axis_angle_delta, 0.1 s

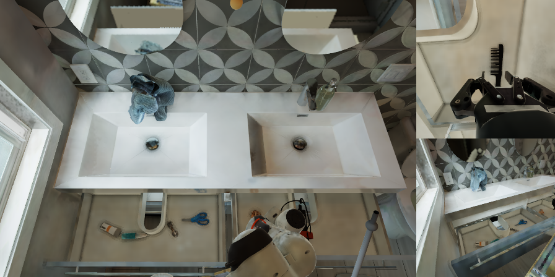R 174 -473 -199, 0 -2 -100, -95 31 0, 57. Camera 86 -133 1098, 44 -11 -89, -25 -97 0

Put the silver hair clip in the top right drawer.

position: 0.4 3.2 6.2; rotation: 0.71 0.22 -0.67 1.9; gripper: 5.7
